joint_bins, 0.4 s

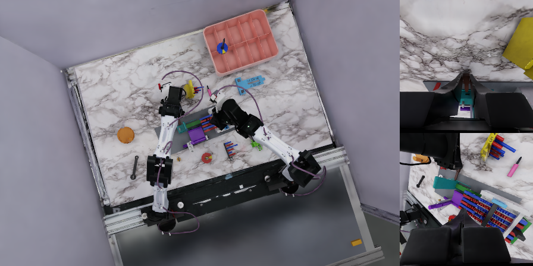R joints 30 95 66 -16 -19 18, 335 -33 133, 41 62 -67, 44 -77 -45, 0. L joints -25 132 106 -50 -8 -29, 431 113 23, 28 4 -96, 9 -100 -1, 16. Camera 228 49 1462, 5 -1 -100, -29 -96 0

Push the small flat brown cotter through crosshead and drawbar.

128 128 128 128 128 128 0 128 126 125 129 128 128 0
